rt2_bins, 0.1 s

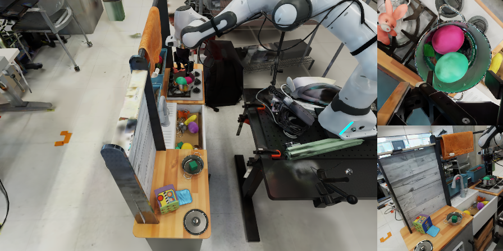R 667 -391 144, 0 1 -100, -64 77 0, 75. Camera 620 634 895, 1 -64 -77, -100 -3 1

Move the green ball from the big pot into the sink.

0 130 129 123 130 126 128 38
